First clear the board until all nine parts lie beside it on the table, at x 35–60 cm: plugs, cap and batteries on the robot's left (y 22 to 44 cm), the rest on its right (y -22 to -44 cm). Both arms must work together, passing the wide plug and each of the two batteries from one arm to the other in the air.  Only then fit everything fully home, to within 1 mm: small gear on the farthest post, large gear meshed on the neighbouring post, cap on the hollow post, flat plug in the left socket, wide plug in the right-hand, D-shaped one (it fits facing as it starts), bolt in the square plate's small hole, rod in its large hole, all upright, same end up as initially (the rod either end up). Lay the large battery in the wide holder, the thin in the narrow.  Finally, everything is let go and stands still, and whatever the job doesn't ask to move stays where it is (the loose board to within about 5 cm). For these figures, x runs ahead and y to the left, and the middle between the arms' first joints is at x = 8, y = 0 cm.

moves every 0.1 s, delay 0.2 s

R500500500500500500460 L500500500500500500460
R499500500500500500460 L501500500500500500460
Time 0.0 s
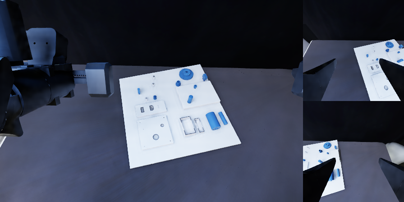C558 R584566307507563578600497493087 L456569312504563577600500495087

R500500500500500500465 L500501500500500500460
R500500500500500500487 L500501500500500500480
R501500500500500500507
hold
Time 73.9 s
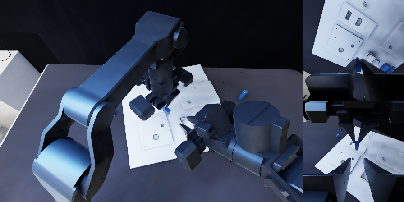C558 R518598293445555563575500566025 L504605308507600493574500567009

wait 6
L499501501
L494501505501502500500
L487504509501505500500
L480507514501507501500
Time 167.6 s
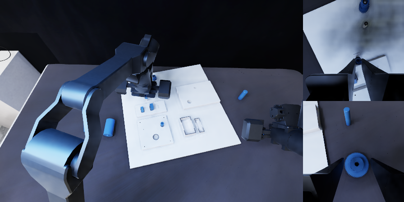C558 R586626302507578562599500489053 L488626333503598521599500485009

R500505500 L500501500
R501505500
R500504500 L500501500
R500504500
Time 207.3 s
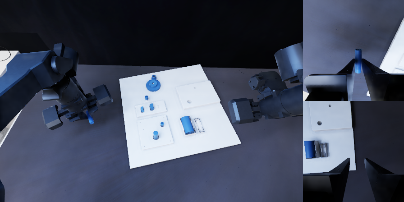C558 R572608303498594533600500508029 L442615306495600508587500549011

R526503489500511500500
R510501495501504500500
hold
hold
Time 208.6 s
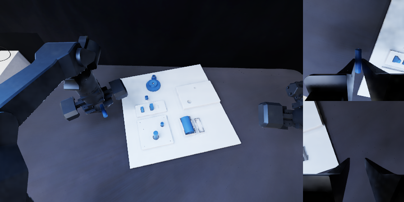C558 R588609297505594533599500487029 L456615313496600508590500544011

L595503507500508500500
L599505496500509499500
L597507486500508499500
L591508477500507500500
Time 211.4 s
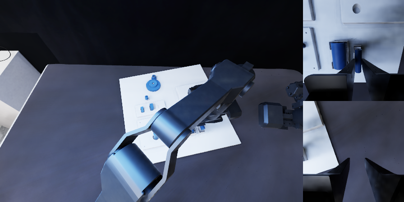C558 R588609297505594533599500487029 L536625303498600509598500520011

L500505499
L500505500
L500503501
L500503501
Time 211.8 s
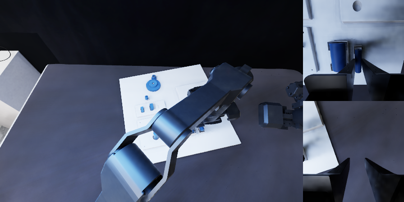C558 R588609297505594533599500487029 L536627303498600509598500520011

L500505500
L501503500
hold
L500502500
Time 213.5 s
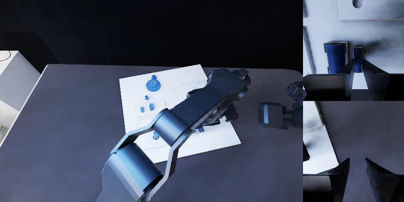C558 R588609297505594533599500487029 L536630304498600508598500520025

hold
hold
hold
L500487500
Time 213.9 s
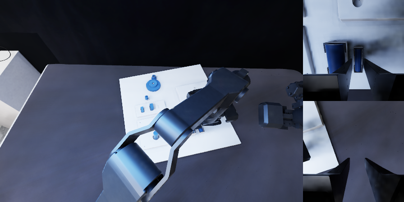C558 R588609297505594533599500487029 L536631303498600508598500520022

L499474500
L485466495501508500500
L472464490501516500500
L465466487501520501500
L464465487501520501500
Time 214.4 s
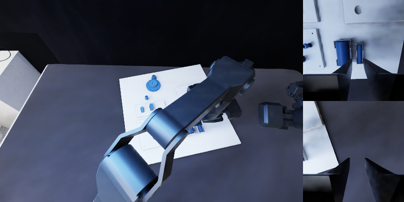C558 R588609297505594533599500487029 L533620302498600509599500513022

L465465486502520501500
L465463487502520500500
L479478492501512500500
L493493497500504500500
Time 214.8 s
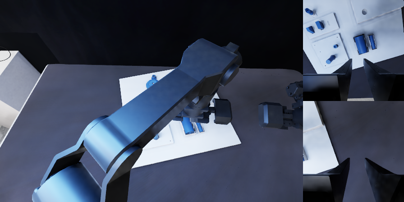C558 R588609297505594533599500487029 L519606298501599510599500485022

hold
hold
hold
hold
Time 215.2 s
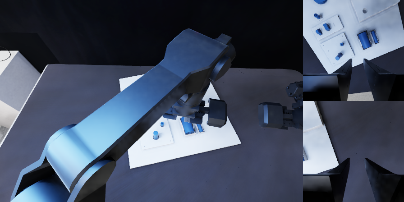C558 R588609297505594533599500487029 L515602296502599511598500478022

L494499501
L479497503500499500500
L457494505500498500500
L438492502500497500500
L425493496501496500500
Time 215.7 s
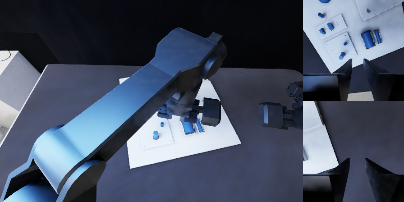C558 R588609297505594533599500487029 L507601297502599510598500480022

L419496487501495500500
L419501477501494500500
L425505468502495501500
L435510462502495501500
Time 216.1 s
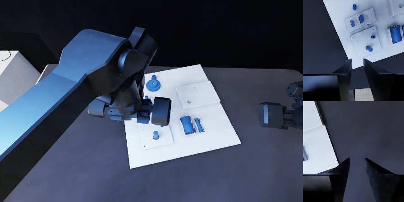C558 R588609297505594533599500487029 L479598294502599511599500486022

L448513462501496500500
L461514465501496500500
L474513472501497501500
L485508483
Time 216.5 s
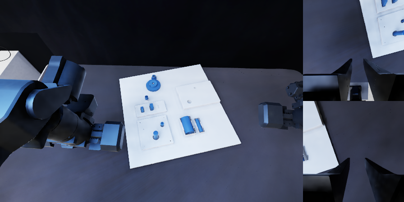C558 R588609297505594533599500487029 L455602279501599513600500492022

L494503493
hold
hold
hold
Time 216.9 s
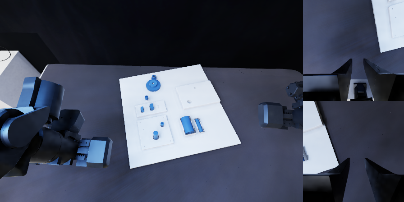C558 R588609297505594533599500487029 L450604273500599514600501494022

hold
hold
hold
hold
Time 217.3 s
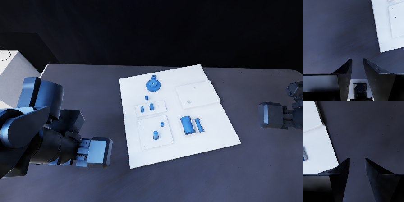C558 R588609297505594533599500487029 L450604273500599514600501494022

hold
hold
hold
hold
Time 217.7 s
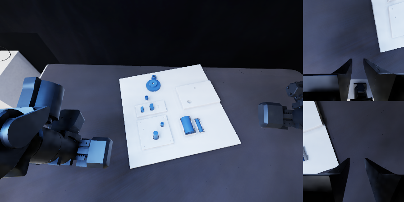C558 R588609297505594533599500487029 L450604273500599514600501494022

hold
hold
hold
hold
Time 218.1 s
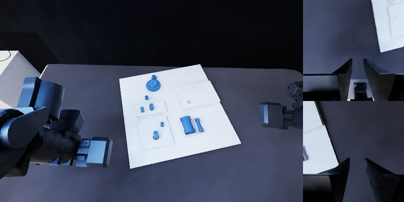C558 R588609297505594533599500487029 L450604273500599514600501494022

done
